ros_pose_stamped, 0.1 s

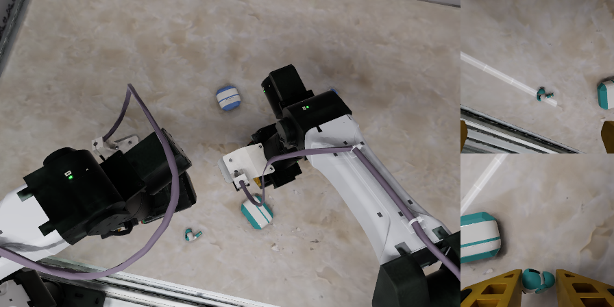R 305 -18 62, -21 34 -92, 79 61 5, 22. L 198 134 150, 10 -7 -99, 54 -84 11, 91. Camera 151 -7 779, 24 6 -97, 21 -98 -1
right_pose: {position: {x: 0.3047, y: -0.0179, z: 0.0616}, orientation: {x: -0.426, y: -0.881, z: -0.113, w: 0.171}}
right_gripper: {position: 0.0217}
left_pose: {position: {x: 0.1977, y: 0.1342, z: 0.1503}, orientation: {x: 0.958, y: 0.282, z: 0.037, w: 0.045}}
left_gripper: {position: 0.0910}

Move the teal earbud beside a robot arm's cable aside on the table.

right_pose: {position: {x: 0.3024, y: 0.0058, z: 0.0677}, orientation: {x: -0.419, y: -0.840, z: -0.179, w: 0.293}}
right_gripper: {position: 0.0185}
left_pose: {position: {x: 0.1976, y: 0.1342, z: 0.1503}, orientation: {x: 0.958, y: 0.282, z: 0.037, w: 0.044}}
left_gripper: {position: 0.0914}
